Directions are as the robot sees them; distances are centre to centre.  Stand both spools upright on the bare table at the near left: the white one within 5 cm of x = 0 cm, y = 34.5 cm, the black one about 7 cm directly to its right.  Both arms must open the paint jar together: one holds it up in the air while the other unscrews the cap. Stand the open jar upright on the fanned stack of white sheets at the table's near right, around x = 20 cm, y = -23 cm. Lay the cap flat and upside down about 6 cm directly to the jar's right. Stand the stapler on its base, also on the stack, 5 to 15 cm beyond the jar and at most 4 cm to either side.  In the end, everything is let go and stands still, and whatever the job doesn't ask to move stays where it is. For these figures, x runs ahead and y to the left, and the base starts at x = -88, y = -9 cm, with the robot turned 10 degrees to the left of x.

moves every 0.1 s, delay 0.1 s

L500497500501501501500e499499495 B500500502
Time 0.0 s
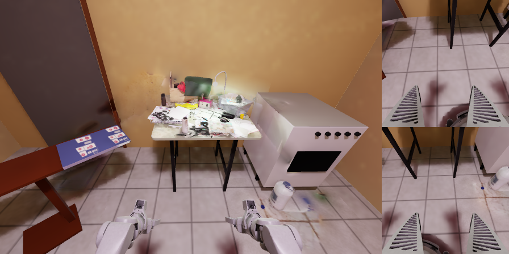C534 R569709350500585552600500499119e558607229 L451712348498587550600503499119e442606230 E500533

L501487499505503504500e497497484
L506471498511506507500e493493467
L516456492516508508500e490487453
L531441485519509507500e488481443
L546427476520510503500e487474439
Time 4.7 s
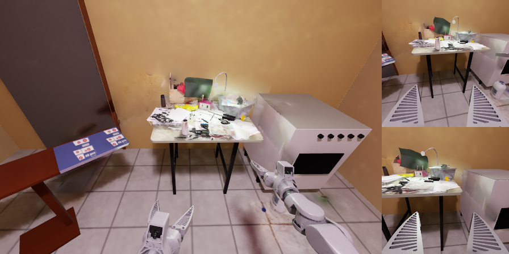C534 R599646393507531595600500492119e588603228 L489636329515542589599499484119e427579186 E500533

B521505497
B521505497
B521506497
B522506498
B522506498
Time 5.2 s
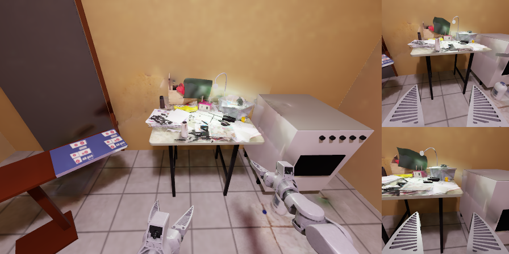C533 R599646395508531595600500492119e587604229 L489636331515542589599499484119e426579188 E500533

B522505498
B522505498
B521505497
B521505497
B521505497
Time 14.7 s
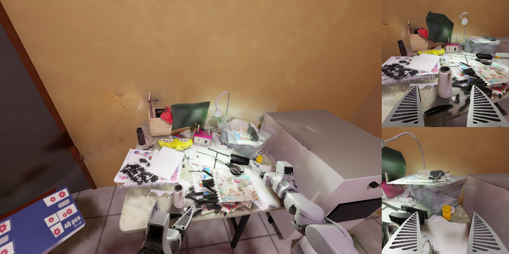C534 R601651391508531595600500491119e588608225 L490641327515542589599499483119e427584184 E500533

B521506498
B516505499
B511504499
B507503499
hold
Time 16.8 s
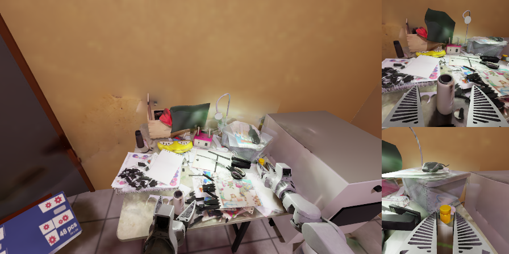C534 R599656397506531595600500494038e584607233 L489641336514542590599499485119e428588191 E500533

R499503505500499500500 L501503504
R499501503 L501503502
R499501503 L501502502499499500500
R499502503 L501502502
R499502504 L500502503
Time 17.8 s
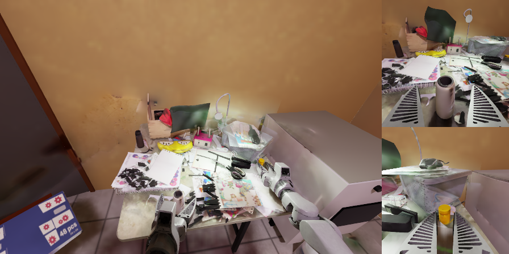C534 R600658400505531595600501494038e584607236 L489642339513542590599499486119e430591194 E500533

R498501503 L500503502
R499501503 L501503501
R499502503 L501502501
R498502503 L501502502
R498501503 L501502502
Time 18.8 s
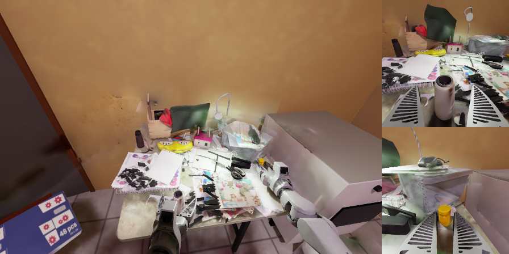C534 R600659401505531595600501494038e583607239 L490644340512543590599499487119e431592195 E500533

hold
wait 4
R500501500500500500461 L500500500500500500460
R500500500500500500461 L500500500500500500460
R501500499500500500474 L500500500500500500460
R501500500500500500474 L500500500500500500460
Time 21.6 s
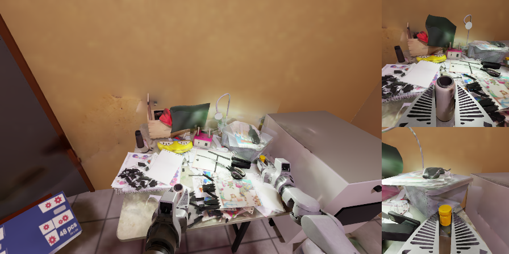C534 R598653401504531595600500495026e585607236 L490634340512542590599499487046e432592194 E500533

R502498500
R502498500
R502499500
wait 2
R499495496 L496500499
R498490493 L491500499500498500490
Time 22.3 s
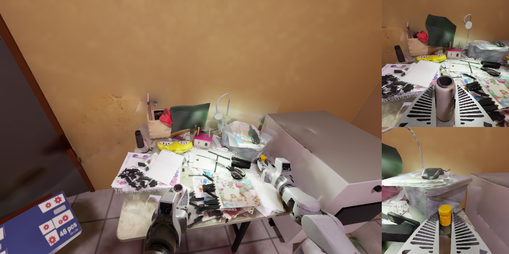C534 R599652401505531595600501495026e585607236 L489634340512542590599500487046e431592194 E500533

R496489491500499499490 L491500498
R495490491 L490499499500498499490
R495490491 L491499499500498499490
R493491491500499499490 L492499499500498499490
R490492492500498498490 L491498499500498499490
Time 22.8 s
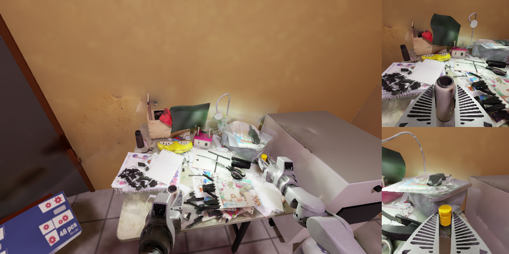C534 R597646397504531595600500495026e587606231 L484634339509543590600501490046e431590192 E500533

R489493492500498498490 L490498499501497499490
R488495493501497497490 L490498499
R487498494501497496490 L490500499500498499490
R484498494501497496490 L491500499500498499490
R484496495501497497490 L492499499500498499490
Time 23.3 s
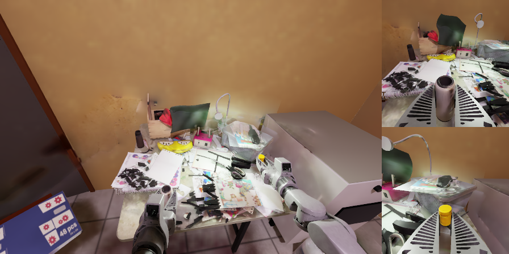C534 R591644393502530595600495499026e588605227 L478634339505543590600501494046e430588190 E500533

R484496495501497497490 L491499499500498499490
R485496495501496496490 L490499499500498499490
R484498495501496496490 L491498499501497499490
R484498495501497497490 L491498499
R483497496501497497490 L490500499500498499490
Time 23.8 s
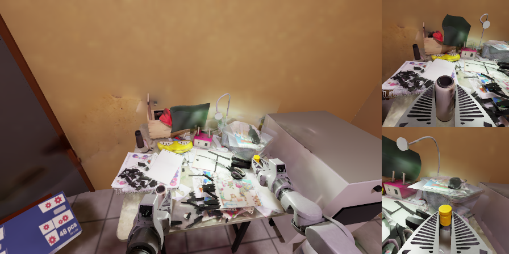C534 R584643391499530596599489504026e589604225 L473634339502542591600500498046e430586188 E500533

R484497496501496496490 L491500499500498499490
R484498495501496496490 L492499499500498499490
R484498495501497497490 L491499499
R484498495501497497490 L490499499500498499490
R484498496501496496490 L492499499501498499490
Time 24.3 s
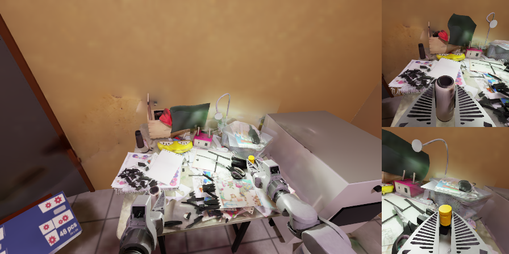C534 R577642389495529596598484509026e590604223 L467634338499543590600501501046e430585186 E500533

R485498495501496496490 L492498500501497499490
R485498495501497497490 L491500499
R484498495500497497490 L490500499500498499490
R484498495500497496490 L490499499500498499490
R484498495501497496490 L491499499500498499490
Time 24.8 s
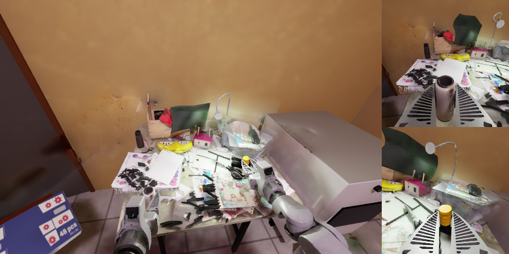C534 R570641387492528596596478515026e591603222 L462634338495543590600501505046e430583185 E500533

R484499495501496496490 L492499499501498499490
R485499495501496497490 L492499499501498499490
R484498495501497497490 L491500499500498499490
R483498495501497496490 L490500499500498499490
R484498496501496496490 L490500499500498499490
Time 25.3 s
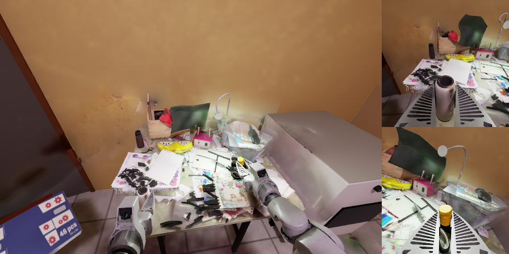C534 R562641385489528595594472519026e591602221 L457634337492542590600501509046e430582183 E500533

R485498496501496497490 L491500499500498499490
R484497496501497497490 L492500499501498499490
R483497496501497496490 L492500499501498499490
R485497497501496496490 L491501499500498499490
R485496497501496497490 L491503499
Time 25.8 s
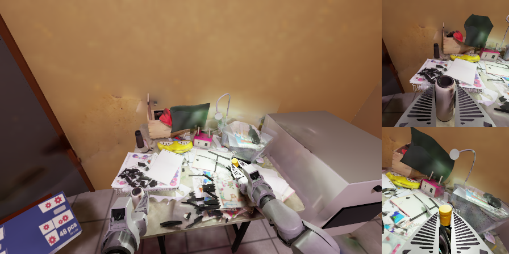C534 R555641383485528595591467524026e592602220 L451635337488542590599501512046e430581182 E500533

R484496496501497496490 L492504499500498499490
R484497496501497496490 L494505499
R487497498501497497490 L494505500
R491497499501498498490 L496503500501499499490
R490497498501498498490 L498504500
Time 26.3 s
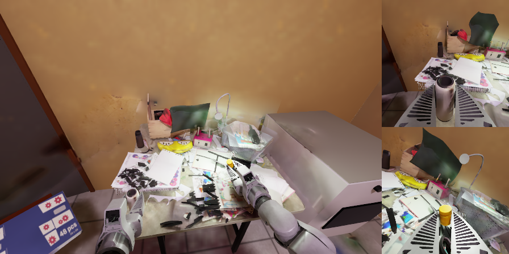C534 R549640381482528594588462528026e593602221 L447637336486542590599501515046e431580182 E500533

R489497498501497498490 L498505500
R490497498501498498490 L498506500
R490497498501498498490 L499505500500499499490
R491497499501498498490 L499504500
R492497499501498498490 L498503501
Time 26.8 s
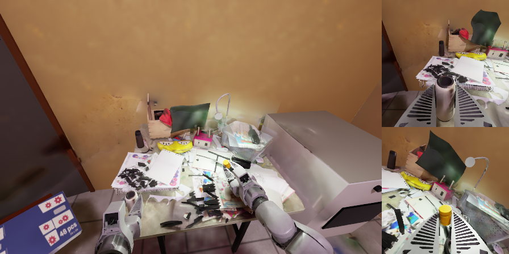C534 R544640380480528594586459531026e593601221 L446639336486543589599500516046e431580182 E500533

R493497499 L498503501
R493498499500498498490 L499502501
R493498499 L500502501
R494498499 L500502501
R494498499501499499490 L501502501
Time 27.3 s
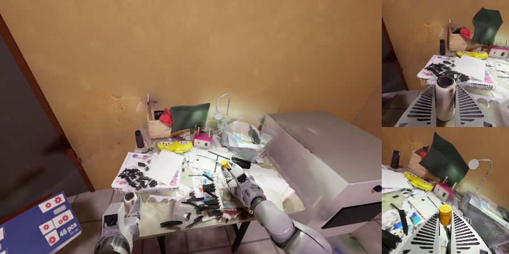C534 R542639379479529593584457533026e594601221 L445641336485543589599501516046e431580182 E500533

R494498500 L501502501
R495497500501499499490 L501502501
R496497500 L501501502
R495498500501499499490 L501501502
R496498500 L501501501
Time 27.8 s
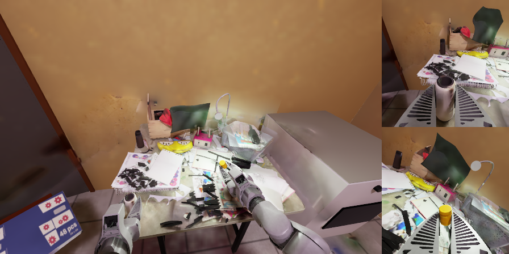C534 R540639379478529593583456533026e594601221 L444642336485543589599501516046e431581182 E500533

R496498500501499499490 L501501501
R496498500 L501501501
R496498500 L500501501
R496498500500499499490 L500501501
R496497500
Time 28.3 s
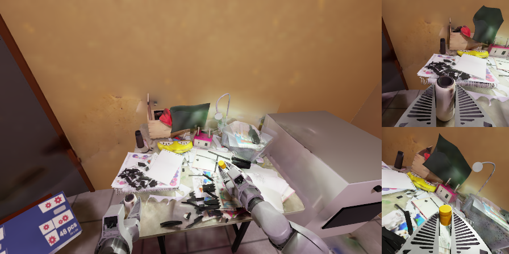C534 R539639379477529593583455534026e594601222 L444643336485543589599501516046e431581182 E500533

R496497500501499499490 L501501502
R495498499 L501501502
R495499500501499499490 L501501501
R497498501
R499498501
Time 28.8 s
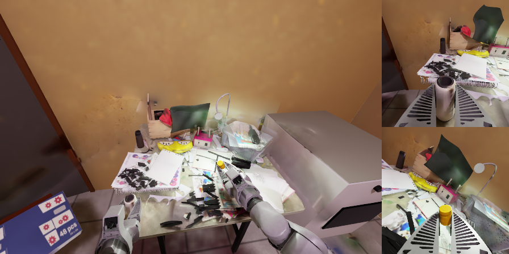C534 R538639378477529593582454534026e594601222 L444644336485543589599500516046e431581182 E500533

hold
R499498501
R499498501
hold
hold
hold
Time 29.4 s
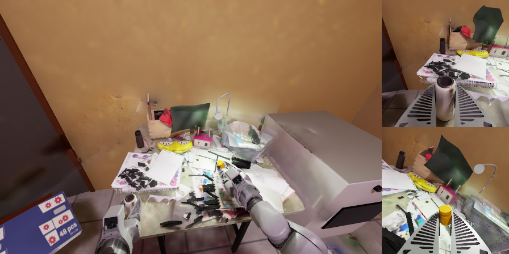C534 R538639379477528593582454534026e594602222 L444644336485542589599500516046e431581182 E500533

L500499500500500500516
L500500500500500500516
L500500500500500500514
hold
hold
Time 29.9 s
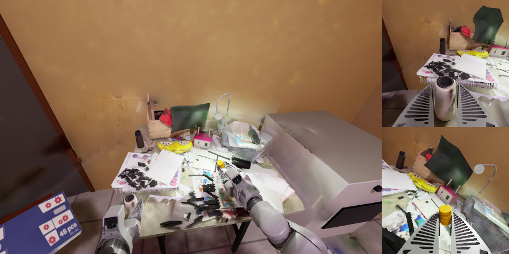C534 R538638379477528593582454534026e594602222 L444644336485542589599500516059e431581182 E500533

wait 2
L500494501
L500488501
L500486501
L500487500
L499487500
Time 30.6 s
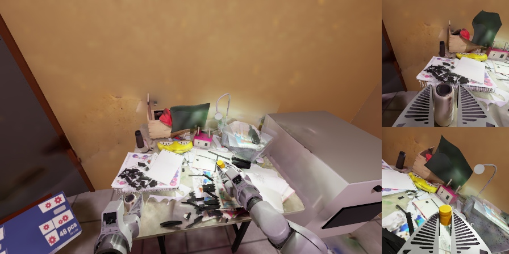C534 R538638379477528593582454534026e594602222 L445639337486542590599499516059e431580182 E500533

L499487500
L499488500
L500488500
L501487501
L503487501499501501500
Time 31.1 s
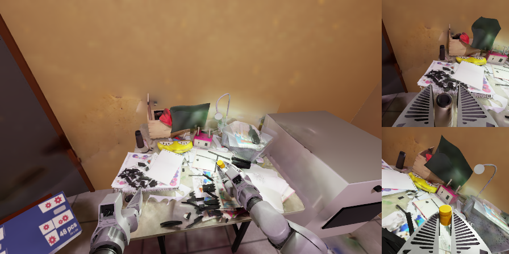C534 R538638379477528593582454534026e594602222 L445632338486542590599499516059e430580182 E500533

L505489503500503501500
L508491505500504502500
L511494506500505502500
L514496506500506502500
L514498506499507502500
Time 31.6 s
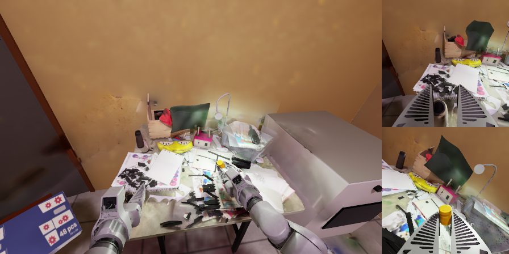C534 R538638379477528593582454534026e594602222 L449627340490542590599501510059e428581183 E500533

L513498506499507502500
L513499506500506502500
L514500506500506501500
L514501506500507502500
L513501506500507502500
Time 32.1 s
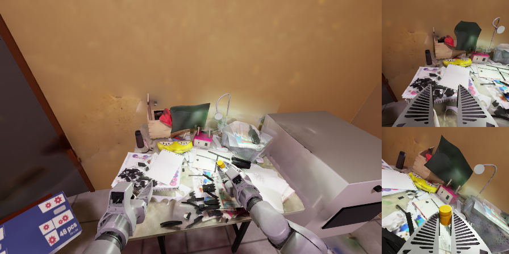C534 R538638379477528593582454534026e594602222 L456626343500542591600503499059e424583187 E500533

L514501506499506502500
L514501506499506502500
L514500506500507502500
L513500506500506502500
L514501506499506501500
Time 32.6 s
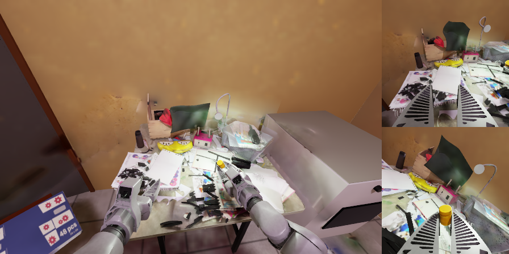C534 R538638379477528593582454534026e594602222 L462626346509542590599506488059e420586192 E500533

L515501506499507501500
L513500506500507502500
L513500506500506502500
L513502506500506502500
L514502506500506502500
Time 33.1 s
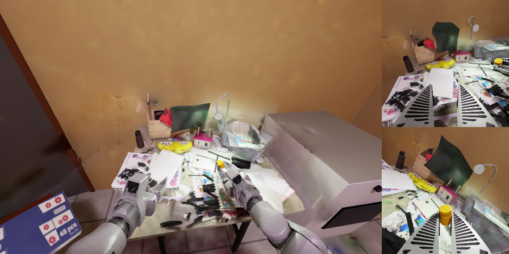C534 R538638379477528593582454534026e594602222 L469625349518542589597508477059e416588198 E500533

L514502506499506502500
L514501506499507502500
L514500506500507502500
L512501506500506502500
L513502506499506502500
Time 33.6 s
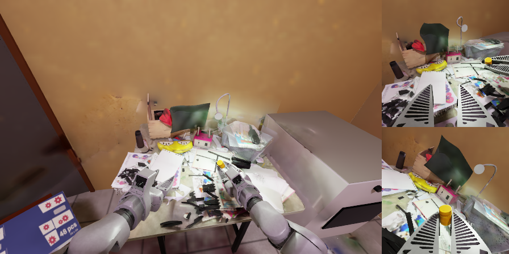C534 R538638379477528593582454534026e594602222 L476625352526543587593511466059e413591206 E500533

L514502506499506502500
L514501506500506502500
L514501506500507502500
L513501505500507502500
L512501506500506502500
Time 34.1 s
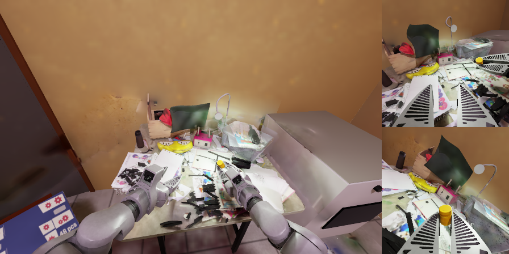C534 R538638379477528593582454534026e594602222 L484625355535544583589513456059e409593214 E500533

L512502506499506502500
L513502506500507503500
L513501506500508504500
L512501506500508504500
L512500507501508503500
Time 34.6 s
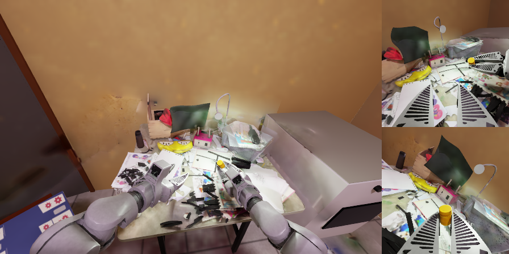C534 R538638379477528593582454534026e594602222 L491625358543545578582517445059e406593224 E500533

L512501506501508504500
L513500507501509505500
L512500507501510506500
L511501507502510507500
L511501507502510507500
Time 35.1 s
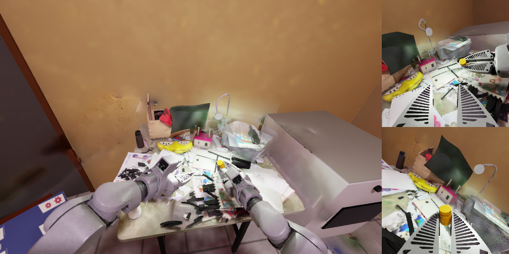C534 R538638379477528593582454534026e594602222 L498625361552547571570523433059e401591237 E500533

L510499508503511508500
L510498510504511508500
L510498510504512509500
L509498510504512509500
L508497511504512510500
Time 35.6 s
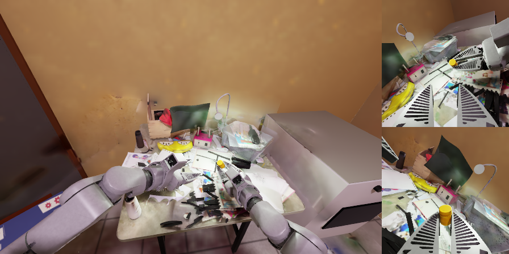C534 R538638379477528593582454534026e594602222 L506626363560552561551534421059e395585252 E500533

L509497510505513510500
L508495512506514510500
L508497512505514511500
L508496513506514512500
L508493514507515512500
